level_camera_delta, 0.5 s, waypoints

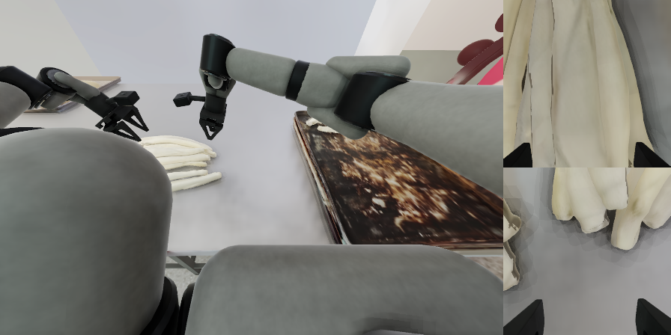R -135 280 436, -30 95 3, -1 -3 100, 44. L -369 279 430, 48 87 7, -5 11 -99, 49. Base. Camera 422, 0 72 70, 100 0 0

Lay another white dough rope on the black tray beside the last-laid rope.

R500500500500500500501 L500500500500500500501 B500525500
